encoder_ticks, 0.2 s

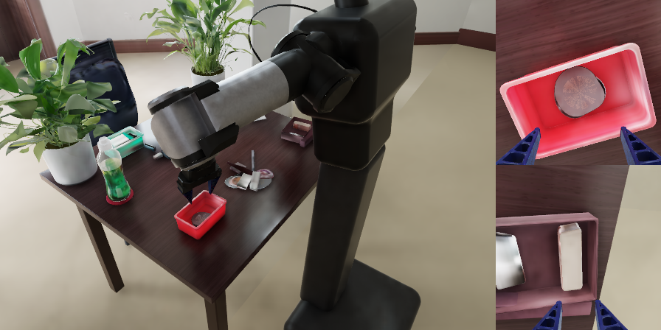R joints -63 -78 85 -112 -68 66 -40, 282 -355 103, 3 -17 -98, 14 -97 17, 28. L joints -32 83 -56 -126 56 60 44, 266 293 111, 17 -5 -98, -26 -97 0, 66. Camera -315 841 843, 47 -63 -62, -81 -59 0
1328,1162,3017,779,1274,2796,1589,28,1686,2996,1407,609,2683,2729,2551,66

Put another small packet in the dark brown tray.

1309,1225,3016,793,1273,2818,1527,27,1686,2996,1407,609,2683,2729,2551,66
